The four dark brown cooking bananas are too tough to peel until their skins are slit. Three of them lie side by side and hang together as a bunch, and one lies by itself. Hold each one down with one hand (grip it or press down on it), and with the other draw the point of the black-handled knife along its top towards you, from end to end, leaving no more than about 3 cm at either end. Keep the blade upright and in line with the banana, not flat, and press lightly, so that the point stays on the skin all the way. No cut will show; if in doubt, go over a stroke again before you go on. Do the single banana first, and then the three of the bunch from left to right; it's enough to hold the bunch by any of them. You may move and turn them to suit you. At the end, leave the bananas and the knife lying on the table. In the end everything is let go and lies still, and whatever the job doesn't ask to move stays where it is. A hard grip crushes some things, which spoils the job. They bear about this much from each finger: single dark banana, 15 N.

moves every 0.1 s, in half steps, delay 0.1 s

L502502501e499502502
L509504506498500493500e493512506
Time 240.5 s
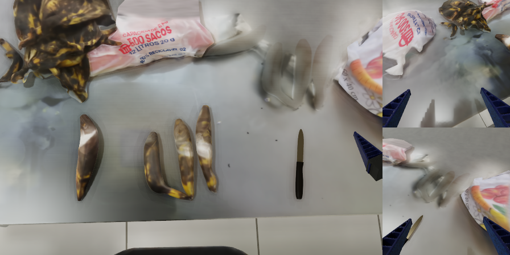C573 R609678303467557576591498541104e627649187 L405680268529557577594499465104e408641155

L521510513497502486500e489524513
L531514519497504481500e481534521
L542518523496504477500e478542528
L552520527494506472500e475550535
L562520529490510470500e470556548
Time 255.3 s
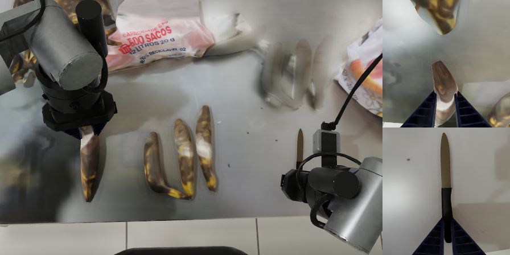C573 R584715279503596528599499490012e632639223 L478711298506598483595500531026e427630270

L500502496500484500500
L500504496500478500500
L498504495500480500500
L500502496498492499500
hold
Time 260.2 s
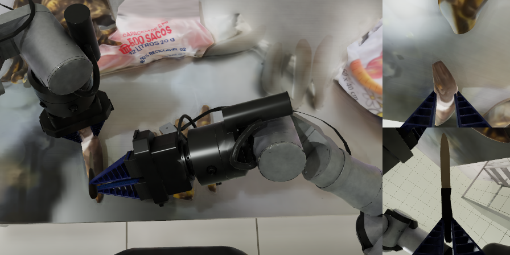C573 R484677271409537483537560429012e607666257 L478712297508598484590500543026e424630269

R487514544
R486514546
R492510527
R492508520
R492510520
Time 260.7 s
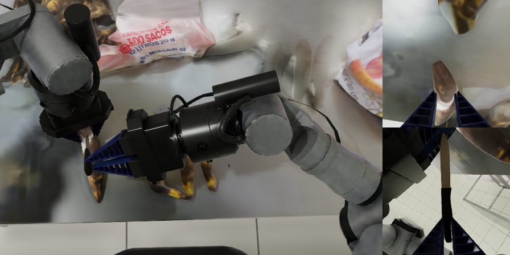C573 R481680279409537483537560429012e602668260 L478712297508598484590500543026e424630269

R492510520
R493508517
R493506512
R494506509
R497506507
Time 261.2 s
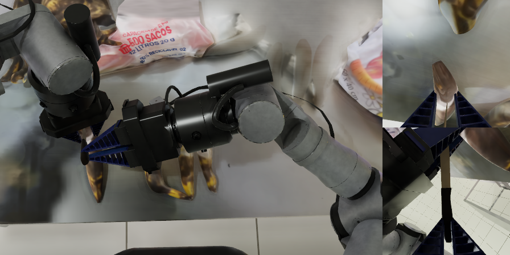C573 R480682283409537483537560429012e598669262 L478712297508598484590500543026e424630269

R496506509
R496504509
R497504507
R499504504
hold
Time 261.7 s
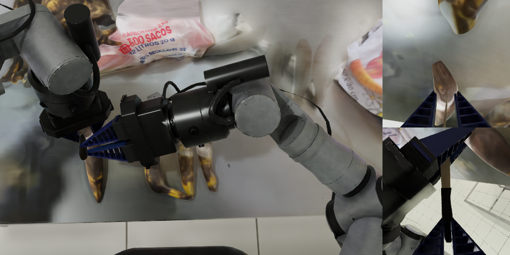C573 R479683285409537483537560429012e597670263 L478712297508598484590500543026e424630269

hold
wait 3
R499506502497500501490
R499512504
R501512503
R502508501
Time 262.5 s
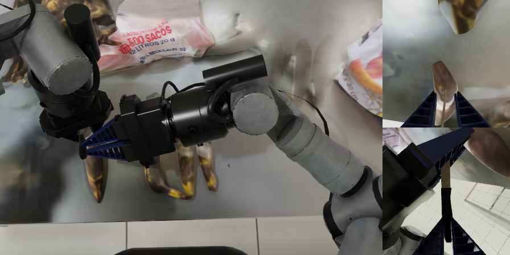C573 R479684286409537483537559429012e596671263 L478712297508598484590500543026e424630269

R502506501498500499490
R501506503
R499506502497498501490
R500504500
R501504503
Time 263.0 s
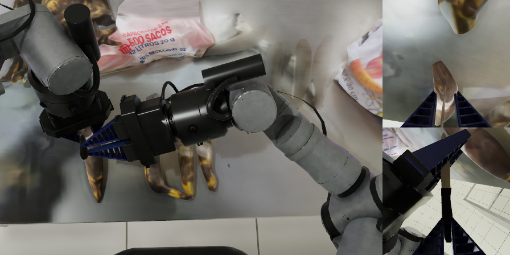C573 R479685286409536481538558428012e596671263 L478712297508598484590500543026e424630269

R501504503
R501504503497500501490
R502504501
R501506503
R501504503
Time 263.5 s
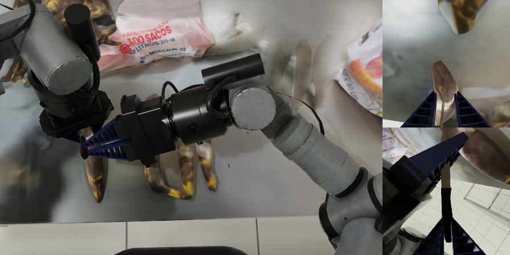C573 R479687286409536481538558428012e595672263 L478712297508598484590500543026e424630269

R501504503498500499490
R501504503
R501504503497500501490
R502504501
R502506501
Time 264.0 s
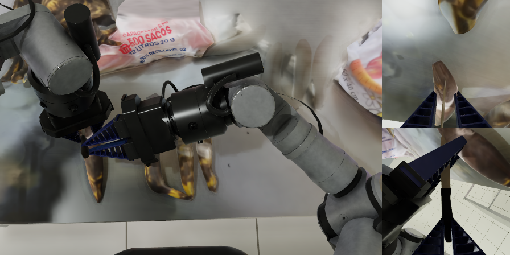C573 R479688287409535480538557427012e594672263 L478712297508598484590500543026e424630269

R501506503498500499490
hold
R500500500
R500500500
hold
